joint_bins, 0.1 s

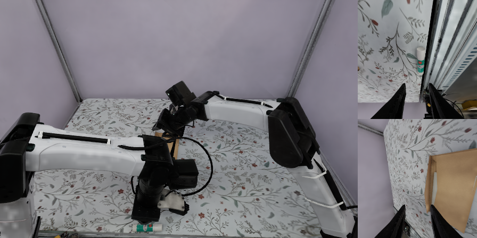R joints 47 134 116 -30 -15 62, 378 84 118, 25 65 -72, -4 -73 -68, 45. L joints -75 112 87 -78 -1 14, 82 100 84, -2 22 -98, -100 -1 1, 41. Camera -175 -7 646, 76 2 -65, 2 -100 -2

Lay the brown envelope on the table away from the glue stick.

128 128 129 128 128 128 128 128 128 128 128 128 128 116
